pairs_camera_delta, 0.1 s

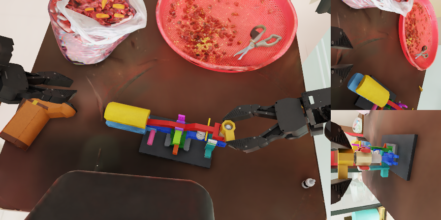R 158 55 687, -87 24 42, 3 89 -45, 56. L -261 -59 747, 68 2 74, 42 81 -41, 30. Camera 819, 0 -45 -89

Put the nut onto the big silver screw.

R: grip=-12 | L: position x=+0 y=+0 z=+0 grip=+1
